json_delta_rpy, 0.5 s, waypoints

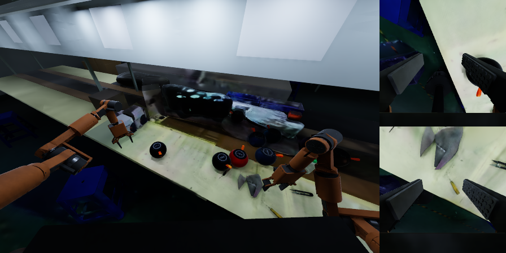R 305 -393 167, 3 1 -100, 2 -100 -1, 73. L 646 454 147, 1 0 -100, 63 -77 0, 70. Base. Camera 53 -2 789, 77 0 -64, -2 -100 -3

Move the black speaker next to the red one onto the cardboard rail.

{"right": {"rotation": {"roll": 0.0, "pitch": 0.0, "yaw": 0.1}}, "left": {"rotation": {"roll": 0.0, "pitch": 0.0, "yaw": 0.1}, "grip": 1.00}, "base": {"forward": 20.4, "left": 13.6, "turn_left": 2.6}}
